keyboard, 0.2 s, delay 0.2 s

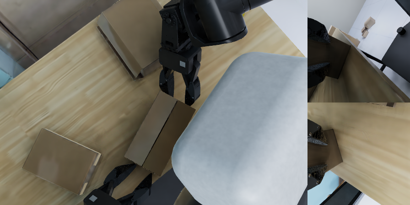R 63 993 169, 3 79 -61, 81 -38 -45, 42. L -30 993 -4, 58 55 60, -81 37 45, 44. Camera 1048, 0 99 16, 100 0 0

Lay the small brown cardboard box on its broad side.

R> d1 r16 x1 L> r16 x2
